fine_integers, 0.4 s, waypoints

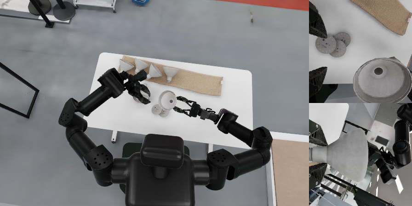R 398 -85 221, 35 94 -1, 85 -32 41, 36. L 423 56 203, -17 -64 -75, -96 -7 27, 59. Camera 13 33 1354, 31 -1 -95, 2 -100 1
39809,-8524,22078,-13115,-13933,-17526,3557,42304,5626,20336,18824,-15858,3992,5866

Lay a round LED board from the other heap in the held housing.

39825,-12257,21477,-13943,-10960,-17215,0,41568,3813,10247,17824,-20714,3314,8373
